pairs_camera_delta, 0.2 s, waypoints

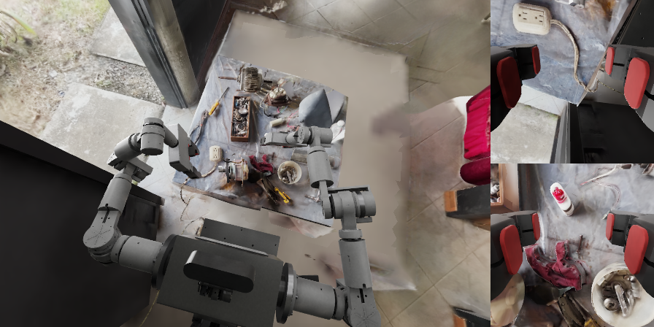R 162 -111 1282, -11 -2 99, 99 10 11, 106. L -250 3 1169, 11 30 95, 9 95 -31, 106. Camera 1303, 0 -30 -95

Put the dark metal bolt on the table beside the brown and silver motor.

R: position x=+7 y=+9 z=+1 rotation rx=-1.1 ry=+2.3 rz=+0.3 grip=-1
